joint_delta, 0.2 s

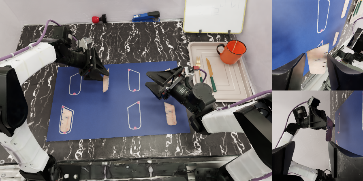R joints 27 100 24 75 -17 90, 325 -44 146, 72 70 -1, -2 0 -100, 68. L joints -4 113 80 -38 45 -24, 377 145 91, 17 -73 -66, 11 -65 75, 39. Camera 2 -1 702, 44 2 -90, 2 -100 -1

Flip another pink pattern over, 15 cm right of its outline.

R498498502493491498501 L462460399747637335495
